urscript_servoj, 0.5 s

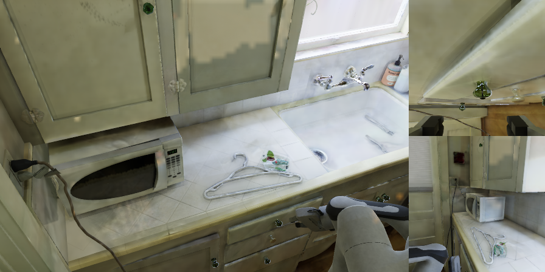R joints 47 -80 -140 -143 -33 161 11, 284 -202 -100, 64 55 -53, -21 -54 -81, 56. Camera -38 544 1033, 57 -47 -67, -63 -77 0
servoj([0.8156, -1.3973, -2.4370, -2.5007, -0.5842, 2.8137, 0.2004])
rq_move(72)

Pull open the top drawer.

servoj([0.7981, -1.4758, -2.4584, -2.4477, -0.5573, 2.7984, 0.1240])
rq_move(68)
